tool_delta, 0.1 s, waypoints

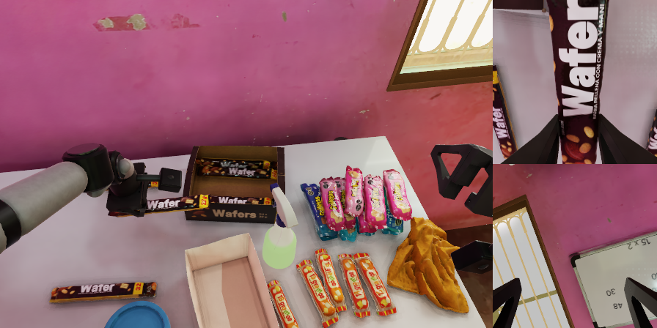R 291 363 310, -14 39 91, -94 -34 0, 89. L -230 660 433, 6 99 8, 8 7 -99, 31. Camera 778, 0 77 64, 100 0 0

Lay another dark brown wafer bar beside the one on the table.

R501498500 L481511495503503502497
